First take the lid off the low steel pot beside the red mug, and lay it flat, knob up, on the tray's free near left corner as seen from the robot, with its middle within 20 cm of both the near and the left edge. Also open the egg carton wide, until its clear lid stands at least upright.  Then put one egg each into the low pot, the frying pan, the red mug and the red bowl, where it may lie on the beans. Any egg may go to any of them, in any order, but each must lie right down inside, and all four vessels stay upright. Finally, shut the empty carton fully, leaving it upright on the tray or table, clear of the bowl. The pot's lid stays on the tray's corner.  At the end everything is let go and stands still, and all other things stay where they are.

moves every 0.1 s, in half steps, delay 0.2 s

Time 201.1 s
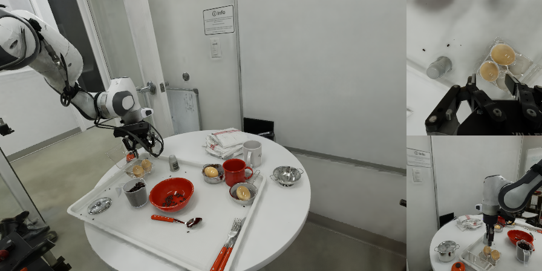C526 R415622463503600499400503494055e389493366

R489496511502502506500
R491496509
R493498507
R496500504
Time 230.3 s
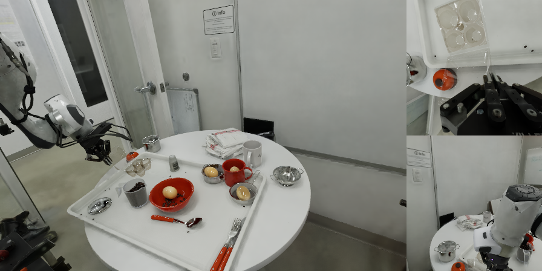C526 R374625464528595514447527420002e366488367

R500498496
R508482495503500510498
R517466491506500521498
R527454486511500535498
R534446481512498545498
R536448479516496553498
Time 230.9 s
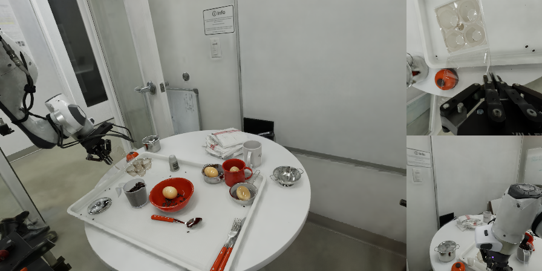C526 R375624464524596516445527421002e369487366

R532452477517496558498
R528456478521496560498
R524460480523496562498
R525466486523496562498
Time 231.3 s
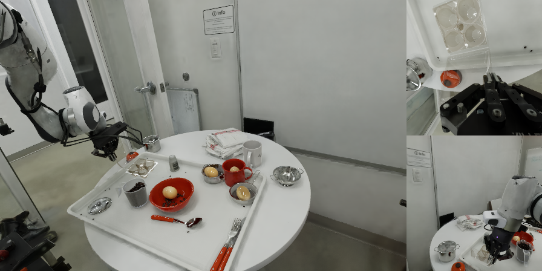C526 R381619462499597524439519423002e387482360

R527472492525496562498
R528478502529498563498
R529480508531500565498
R531486513531500565498
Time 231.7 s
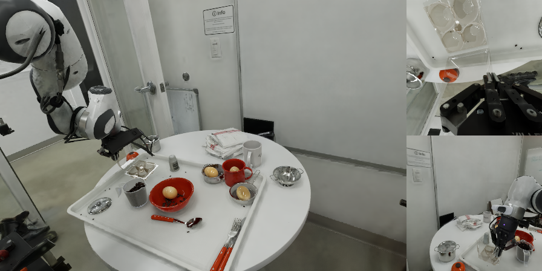C526 R386616456472591531436506424002e413486349

R533488515531500567498
R532488521529500561498
R536486525528502554498
R527482532523502538498
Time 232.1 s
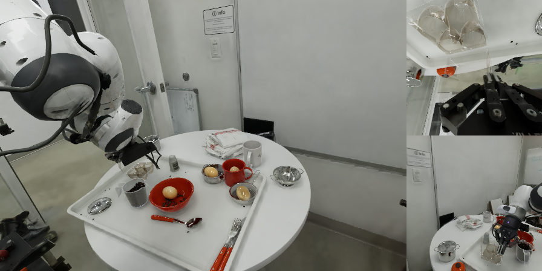C526 R390617452448575540435496424002e435502335

R521478534518502526498
R515474533513500513498
R514470529509498509498
R518470526508498505498
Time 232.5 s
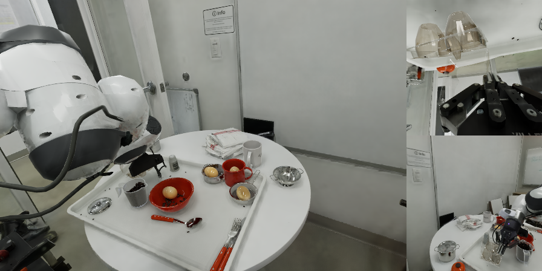C526 R392618453437562546435490424002e443517326

R522472522508498505498
R521480516506498502498
R515490507
R508496501
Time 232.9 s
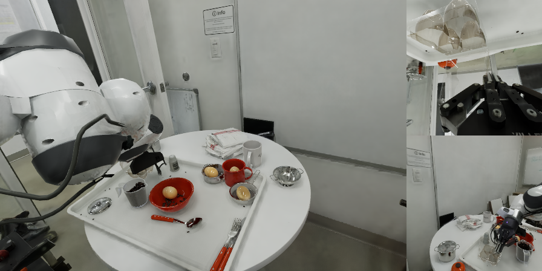C526 R392615455435559547436491424002e443518326

hold
hold
hold
hold
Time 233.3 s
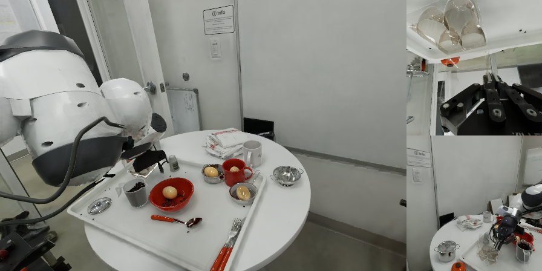C526 R394615456434559548436491423002e443519326

R498500500500500500532
R498498500500500500532
R500500498500500500529
R500500498498500500520
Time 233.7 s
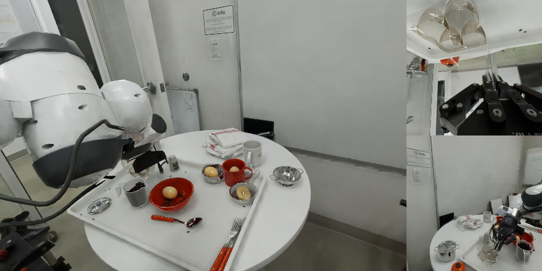C526 R394615456434558548436491423009e444519326

R500502498498500500512
hold
hold
hold
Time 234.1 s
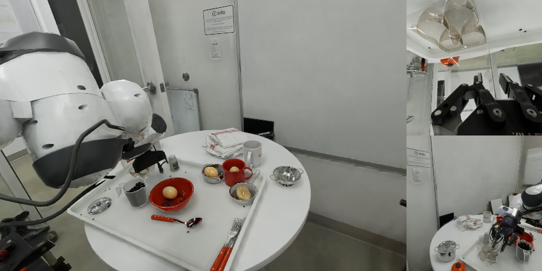C526 R394614456434558548437491423034e444519325

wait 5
R515486489
R530470478
R538452483497490488500
R539438487494478477500
R532434501491464465500
R529436514490456455500
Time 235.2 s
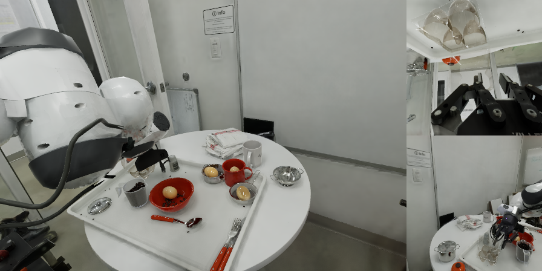C526 R397612455433558547438491422034e444517324

R517446532488454447500
R508452545486456445500
R469476564482468444500
R437496581482478446500
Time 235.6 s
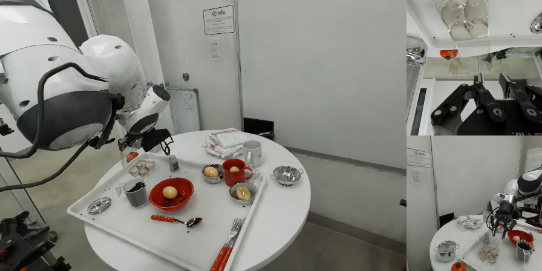C526 R400601456436570531454497411034e439505330

R421526586484488451500
R417546583487494457500
R457574557491498467500
R499594534496500478500
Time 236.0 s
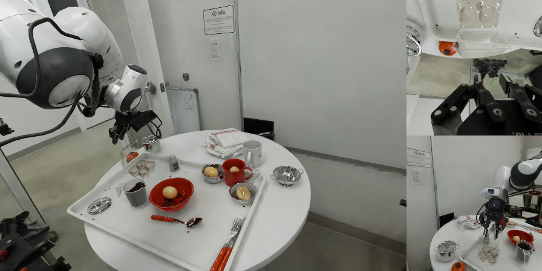C526 R388599466450585517465498406034e426497345

R550578508499502486500
R579558496503504492500
R589536491506504497500
R587522487506500498500
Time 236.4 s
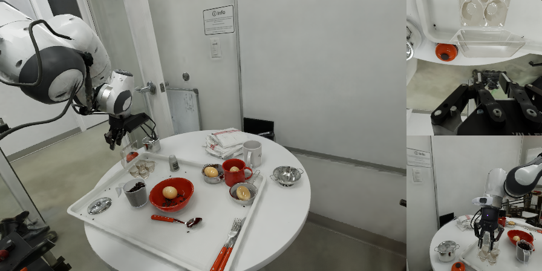C526 R385609469459590512466497406034e417499354

R577522486506498498500
R566526483506496498500
R554524482502496496500
R546522482500496494500
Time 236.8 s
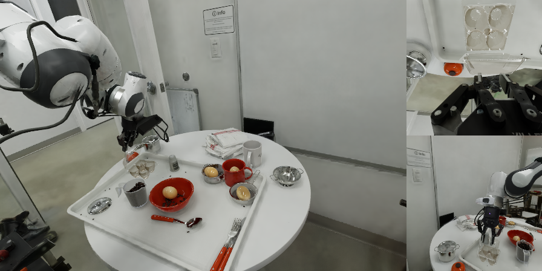C526 R399611466460591514463498407034e422500351

R527480488495494484500
R513440493492494471500
R504404496487494461535
R500380496486496455535
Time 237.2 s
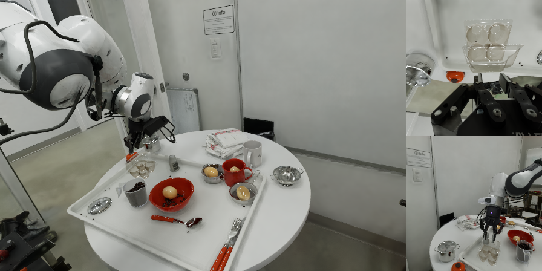C526 R405611464462591514463499407034e423498349

R501392492485498457540
R507414489487498461540
R513456485490500471531
R515488485495500482523
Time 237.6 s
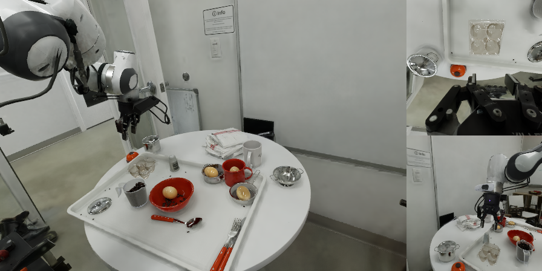C526 R404594466477597508465499406058e415487350

R515510487497500488514
R513518489499500492506
R511518493499500492500
R506514497499500492500
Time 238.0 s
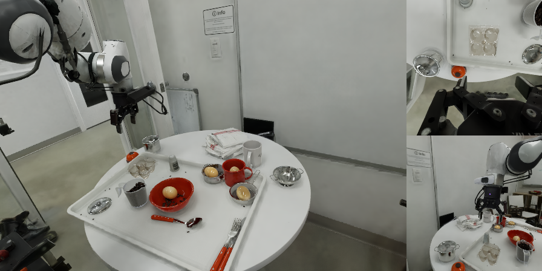C526 R404588465484599505465499406085e411482349

R502510498
R498504502
hold
R502498504
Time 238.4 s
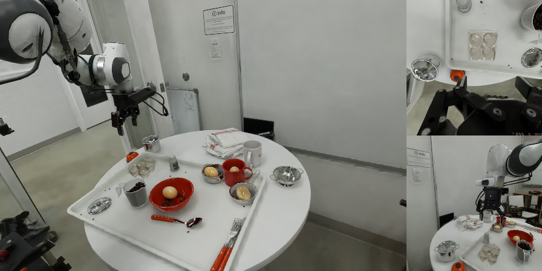C526 R405590464486599504465499406085e410482350

R504498502
hold
hold
hold
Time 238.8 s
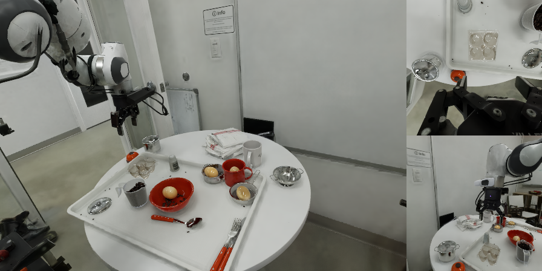C526 R405590464488599504465499406085e410482350

hold
hold
hold
hold
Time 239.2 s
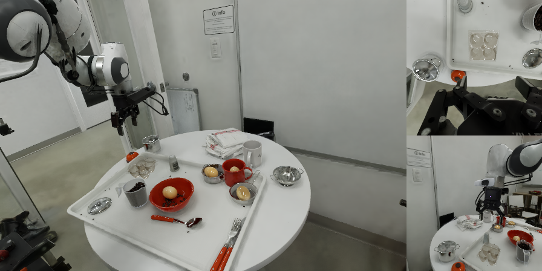C526 R406590464488599504465500406085e410482350

hold
hold
hold
hold
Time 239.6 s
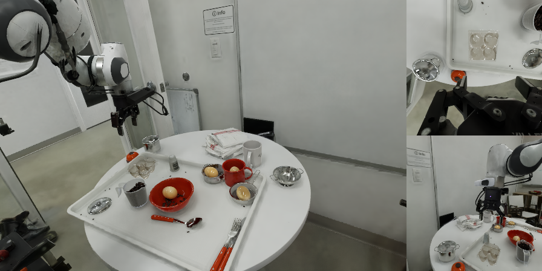C526 R406590464488599504465500406085e410482350

hold
hold
hold
hold
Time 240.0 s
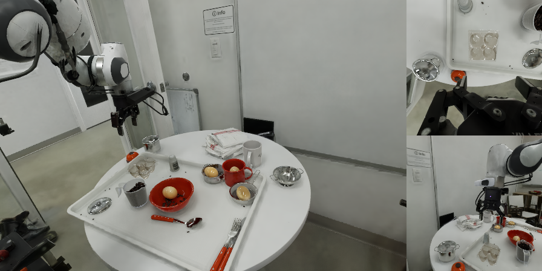C526 R406590464488599504465500406085e410482350

hold
hold
hold
hold
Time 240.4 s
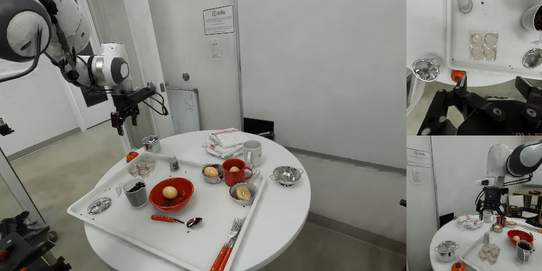C526 R406590464488599504465500406085e410482350

done
